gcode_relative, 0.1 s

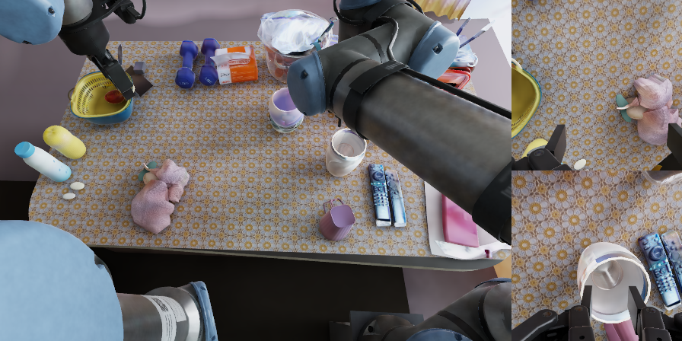R 480 -195 180, -10 -16 -98, -44 -88 18, 33. L 499 317 281, 0 0 -100, -71 -70 0, 87. Camera 79 -8 753, 43 5 -90, 4 -100 -3

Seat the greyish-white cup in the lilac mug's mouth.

T1 G91 G1 X-7.6 Y-8.1 Z-1.0 A0.5 B-0.3 C0.4 S36.1
